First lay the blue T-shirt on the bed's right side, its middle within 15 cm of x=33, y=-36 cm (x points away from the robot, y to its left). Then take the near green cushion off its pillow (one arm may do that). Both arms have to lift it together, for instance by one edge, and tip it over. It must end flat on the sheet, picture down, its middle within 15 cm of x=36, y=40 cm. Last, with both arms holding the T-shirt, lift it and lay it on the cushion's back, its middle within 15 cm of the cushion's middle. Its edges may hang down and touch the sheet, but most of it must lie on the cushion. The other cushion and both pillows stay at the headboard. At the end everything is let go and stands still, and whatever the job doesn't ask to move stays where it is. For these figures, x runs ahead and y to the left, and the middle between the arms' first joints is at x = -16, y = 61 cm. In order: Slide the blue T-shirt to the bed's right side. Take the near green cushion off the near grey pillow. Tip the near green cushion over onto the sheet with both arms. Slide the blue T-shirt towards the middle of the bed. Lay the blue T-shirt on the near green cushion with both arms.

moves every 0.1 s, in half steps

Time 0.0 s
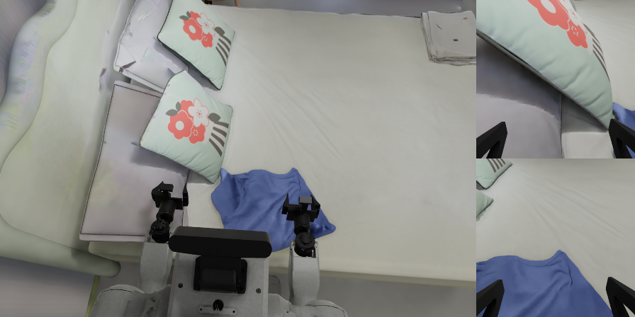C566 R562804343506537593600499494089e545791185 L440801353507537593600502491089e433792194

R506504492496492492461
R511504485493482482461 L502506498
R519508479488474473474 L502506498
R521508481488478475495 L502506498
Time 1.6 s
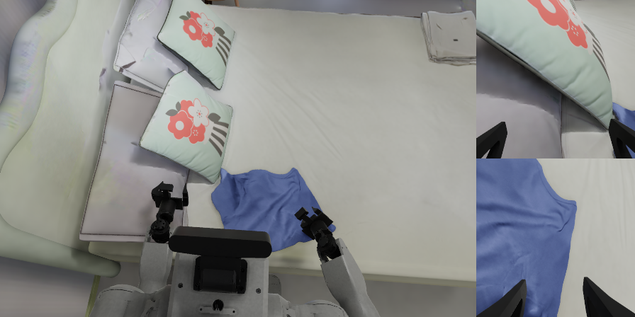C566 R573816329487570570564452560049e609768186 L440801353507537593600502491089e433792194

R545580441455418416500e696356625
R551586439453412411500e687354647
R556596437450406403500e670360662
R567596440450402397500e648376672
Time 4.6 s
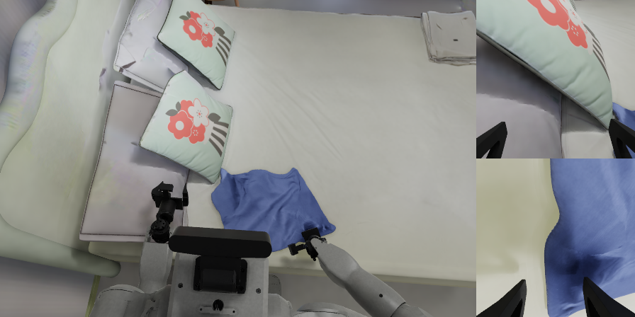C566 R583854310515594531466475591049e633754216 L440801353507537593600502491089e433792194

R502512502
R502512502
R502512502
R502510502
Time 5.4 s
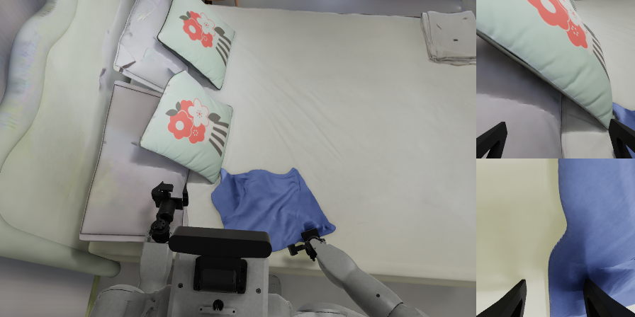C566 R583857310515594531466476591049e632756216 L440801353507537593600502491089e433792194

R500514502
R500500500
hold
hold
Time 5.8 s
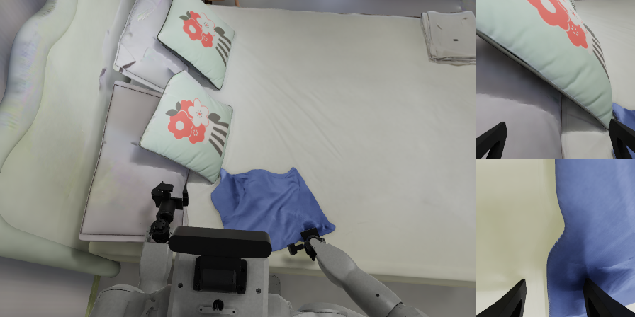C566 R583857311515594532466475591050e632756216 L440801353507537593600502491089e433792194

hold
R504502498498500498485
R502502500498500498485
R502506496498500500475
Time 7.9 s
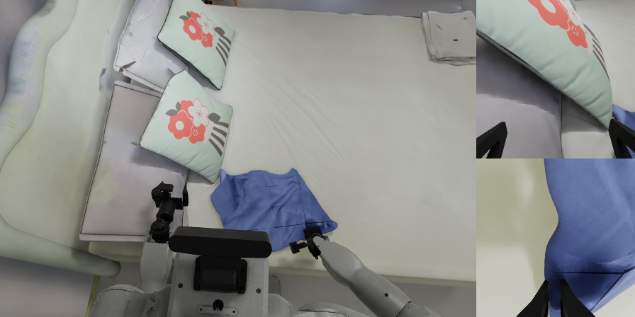C566 R584847311514594531467475591010e637748217 L440801353507537593600502491089e433792194

R593500485500512498492
R627498481500516496492
R647498473498518494492
R644500470498516494492
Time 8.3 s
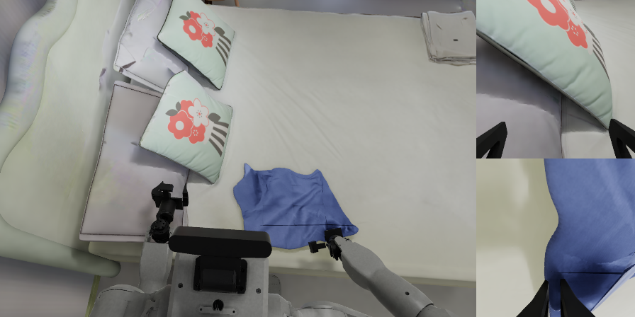C566 R603846309517594531477474594010e643737215 L440801353507537593600502491089e433792194

R591502475498508496492
R587502475496510496492
R553504483498508500492 Le488500501
R578496491500510498492 Le486500499
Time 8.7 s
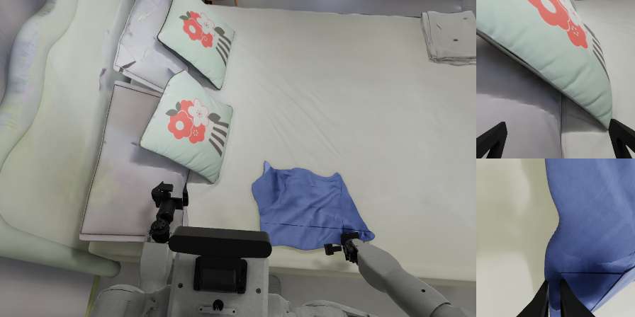C566 R621847304520594528485475596010e648724217 L440801353507537593600502491089e433792195

R568498490500508498492
R593496487500510496492 L492496504500500496500
R617500477500514498492 L486494509498502492500
R640500470498518498492 L477488517497502486500
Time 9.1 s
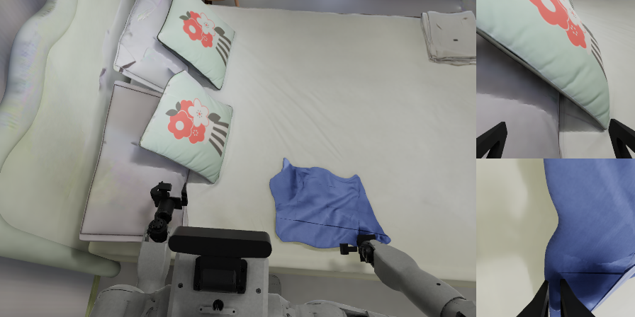C566 R639847302521594527495474596010e651713222 L438801354510538592599497490089e432792196

R657498471496520494492 L471482524497502482500
R651494477496520494492 L464478530497502476500
R645492481498520496492 L460478534494504474500
R639492486502520498492 L452474539494504472500
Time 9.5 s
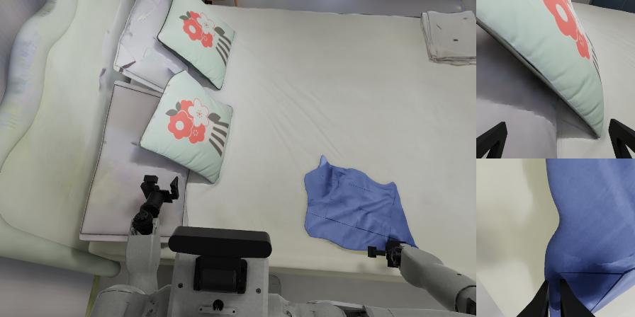C566 R664848295526594520508477597010e653702230 L432798358517539591598483489089e431795202

R642494488502522498492e500504492 L452470543494504470500
R642494488502522496492e499522478 L450468543494504468500
R640492494504524498492 L450468543494504468500e466514568
R628498491504524500492 L450470543494506468500e456510567
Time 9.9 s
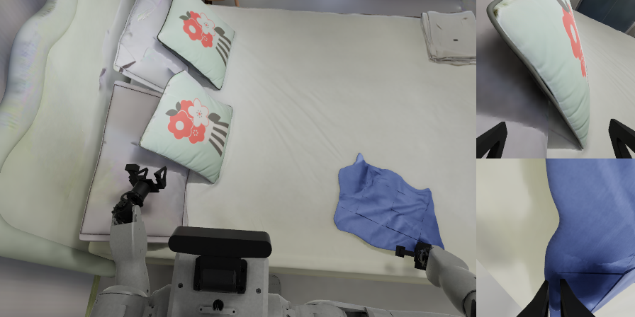C566 R692847292531594516521477595010e652704228 L423793366529537588591460487089e428798214

R626502489504522500492 L446472543494506472500
R605516482502516500492 L446472541494504474500
R563522488502512502492 L474480528497502484500e456498535
R548522497504510502492 L475480525497502482500e445494527
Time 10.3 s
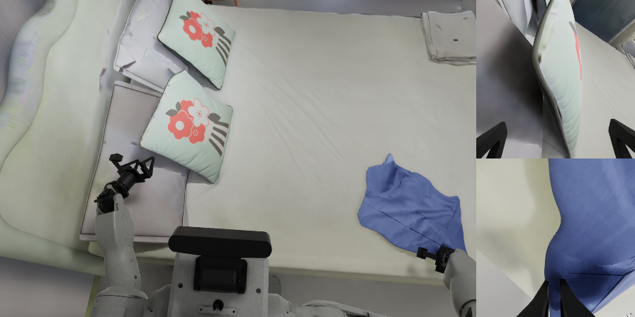C566 R714849287533594511533477592010e649720221 L414787373539534586580442486089e421799226

R536518504504506502492 L485494511495504490500
R550516505504508500492 L467494516495502490500
R544520499502508500492 L485494513498502494500e454490507
R550520503504508500492 L487486517499502488500e445488511
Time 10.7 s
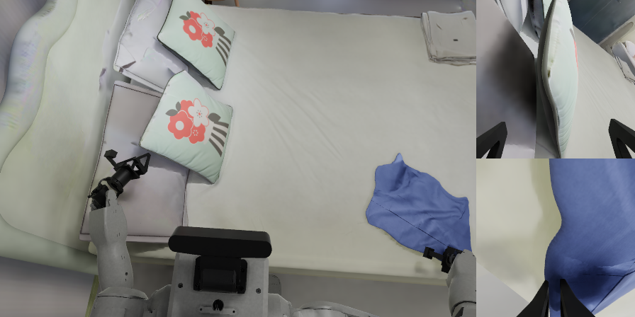C566 R723852287533594511536476590010e646731221 L410786376544532584575435486089e414798229

R540524502504508502492 L486496509
R540526500502508502492 L475494510498500496500
R540524502502508500492 L483496511496502492500e450486507
R526514506504506500492 L493494510498502492500e454486503
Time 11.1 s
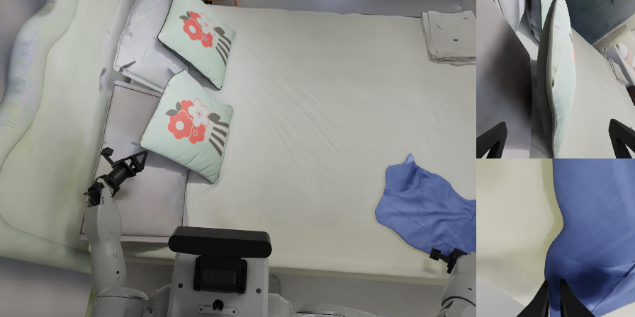C566 R731856285533594510540476589010e642742225 L408785378547531583571431486089e408796230

R509506510 L490496505
R497502510 L490502501
R498500504 L500504498
L502504500
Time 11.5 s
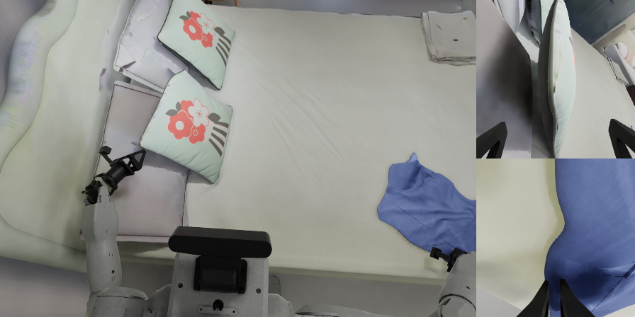C566 R731857286533594511541476588009e641744227 L406784378546531583571431486089e404795230

hold
hold
hold
R500500502500500500522
R500500502500500500522
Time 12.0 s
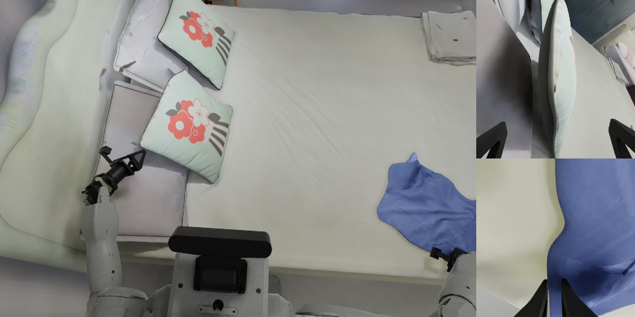C566 R731857286533594511541476588019e641744227 L406784378546531583571431486089e404795230

R500500500500500500518
hold
hold
hold
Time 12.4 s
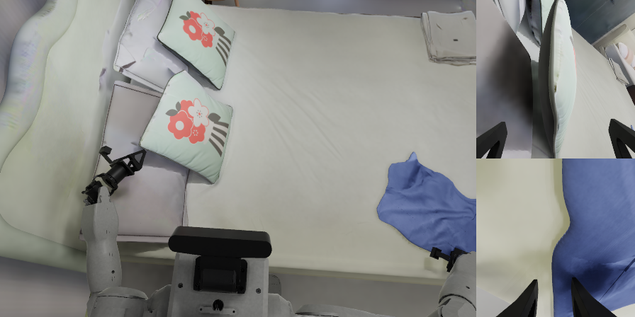C566 R731857286533594511541476588029e641743227 L406784378546531583571431486089e404795230

hold
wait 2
R498478502 L507504510
R496454504 L509508521
R496434506498498500540 L516514539e461486522
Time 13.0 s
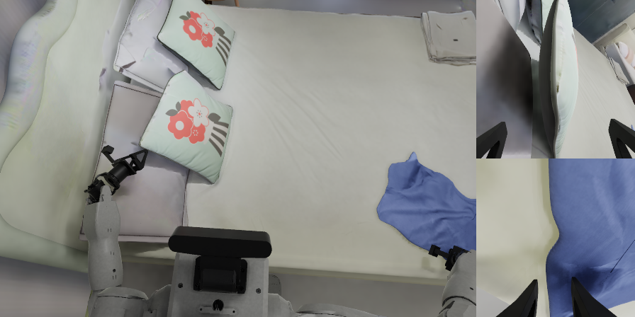C566 R729854288532594513541474587029e642740225 L408786379546532583571431486089e404795231

R502432504496498498540 L510504529e443480513
R500432506496498498540 L508506534
R492442508498498500528 L493500524
R475434525496494506517 L504506536e463484526
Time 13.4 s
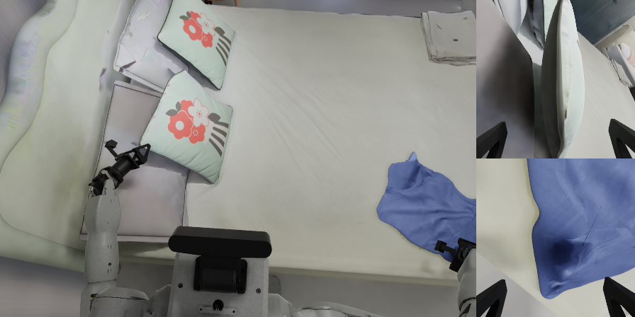C566 R727841291531594512542475588086e648724223 L410788387545531583571431487089e396792235

R481450523496496504506 L513506521e453480513
R480438537498494506500 L512510529
R484452531500496506500 L489502525
R465446550496494508500 L500500528e477488523
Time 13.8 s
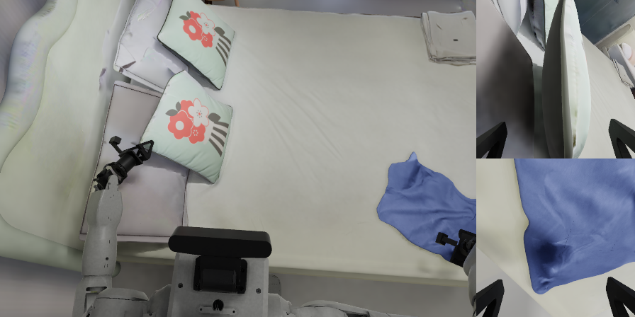C566 R723831297526596512541478589089e651712226 L411790392545532583571431487089e391790239

R452436577497494510500 L513502523e473486522
R440436602501494512500 L509504514500502502460
R444442607505494510500 L490500509500500504460
R464464574504498506500 L494494504500500502460
